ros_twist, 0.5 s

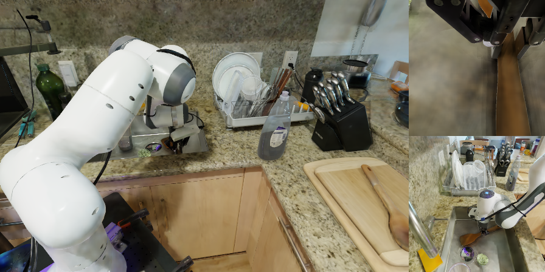R 540 343 21, 1 0 -100, 98 -20 1, 24. Camera 9 -397 739, 57 59 -57, 72 -70 0

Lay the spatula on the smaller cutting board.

twist: {linear: {x: -0.004, y: -0.028, z: 0.272}, angular: {x: 0.00, y: 0.02, z: -0.03}}
gripper: {position: 0.000}
